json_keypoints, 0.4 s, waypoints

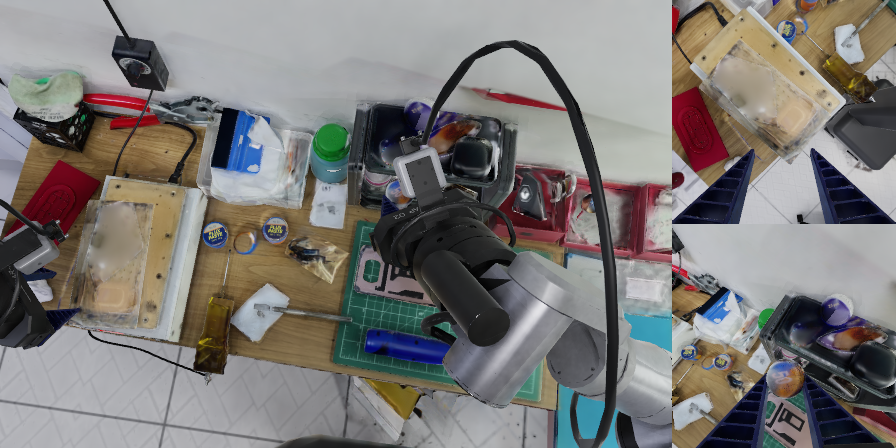R 420 -38 231, 64 37 -67, 50 -87 0, 34. L 256 370 172, 30 -30 -91, -71 -70 0, 57. Camera 168 9 961, 27 3 -96, 13 -99 0
{"right": {"points": [342.8, -82.4, 311.2, 406.6, -14.9, 230.5, 433.4, -61.8, 230.6]}, "left": {"points": [220.7, 405.8, 281.2, 228.8, 342.5, 172.6, 283.7, 396.6, 172.4]}}

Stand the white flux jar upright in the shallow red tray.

{"right": {"points": [347.4, -196.6, 208.3, 386.3, -119.2, 122.0, 415.4, -155.6, 115.3]}, "left": {"points": [220.8, 405.7, 281.2, 228.5, 342.1, 172.6, 283.9, 396.6, 172.3]}}
